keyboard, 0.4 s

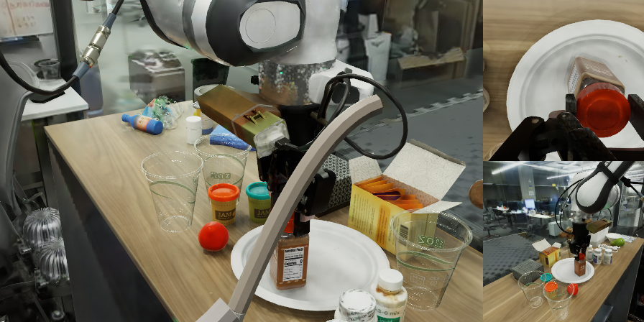R 62 370 620, 0 100 1, -50 -1 87, 44. Camera 472, 0 42 91, 100 0 0

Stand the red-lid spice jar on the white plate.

> w1 z13
